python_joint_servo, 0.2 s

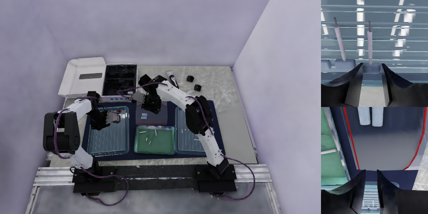R joints 42 130 116 -68 -8 -43, 328 -2 84, 0 19 -98, 100 -7 -1, 20. L joints 0 94 52 -48 11 86, 261 314 31, 2 -19 -98, -100 -9 0, 31. Camera -177 2 965, 52 -3 -86, -2 -100 3
right.servo_j([0.731, 2.277, 2.018, -1.192, -0.141, -0.743])
right.gripper.move(0.020)
left.servo_j([-0.006, 1.634, 0.913, -0.835, 0.185, 1.498])
left.gripper.move(0.031)

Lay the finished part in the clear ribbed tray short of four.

left.servo_j([-0.009, 1.661, 0.911, -0.824, 0.186, 1.501])
left.gripper.move(0.000)
